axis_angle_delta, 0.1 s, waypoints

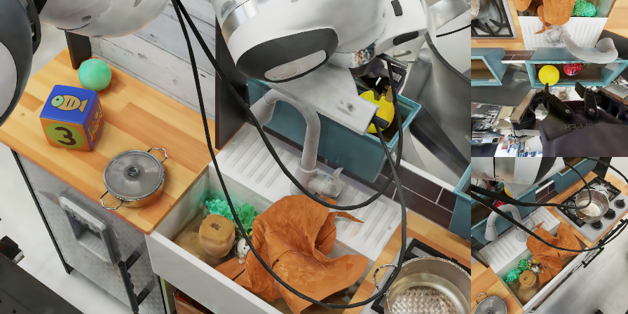R 812 -146 221, 42 4 -91, -5 100 2, 69. Camera 179 -400 941, 47 35 -81, 60 -80 0

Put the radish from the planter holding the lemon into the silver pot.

position: -0.4 2.4 -0.3; rotation: -0.40 -0.85 -0.34 1.5; gripper: 6.9
